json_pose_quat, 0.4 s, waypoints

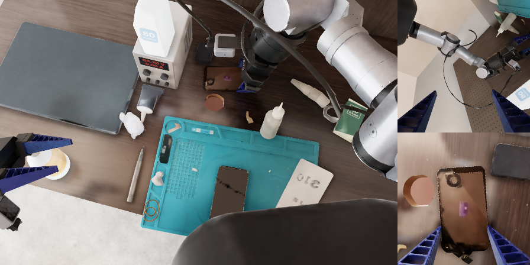R 525 -112 13, 6 34 -94, 98 -20 -1, 66. L 302 230 244, 0 -100 1, 72 -1 -70, 82. Camera 131 32 777, 33 -4 -94, -11 -99 0
{"right": {"position": [0.525, -0.112, 0.013], "rotation": [0.115, -0.763, -0.622, -0.134], "gripper": 0.066}, "left": {"position": [0.302, 0.230, 0.244], "rotation": [0.275, 0.276, 0.649, -0.654], "gripper": 0.082}}

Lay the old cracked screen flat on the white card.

{"right": {"position": [0.525, -0.113, 0.013], "rotation": [0.114, -0.763, -0.622, -0.134], "gripper": 0.061}, "left": {"rotation": [0.274, 0.276, 0.649, -0.654]}}
